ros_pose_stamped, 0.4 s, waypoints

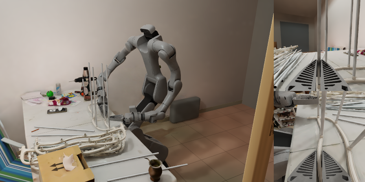R 198 -150 19, 23 66 -71, 94 -33 0, 15. L 258 70 100, 87 -49 0, -49 -87 0, 9. Base. Camera 1038 1577 941, -53 -78 -34, -83 56 0
right_pose: {position: {x: 0.1976, y: -0.1499, z: 0.0188}, orientation: {x: -0.753, y: -0.537, z: -0.312, w: 0.219}}
right_gripper: {position: 0.0150}
left_pose: {position: {x: 0.2575, y: 0.0700, z: 0.1001}, orientation: {x: 0.685, y: -0.180, z: 0.683, w: 0.176}}
left_gripper: {position: 0.0093}
base: {forward: 0.0000, left: 0.0000, turn_left: 0.000}

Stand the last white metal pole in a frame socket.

right_pose: {position: {x: 0.1976, y: -0.1501, z: 0.0186}, orientation: {x: -0.753, y: -0.536, z: -0.311, w: 0.219}}
right_gripper: {position: 0.0085}
left_pose: {position: {x: 0.2569, y: 0.0697, z: 0.0823}, orientation: {x: 0.685, y: -0.181, z: 0.683, w: 0.177}}
left_gripper: {position: 0.0053}
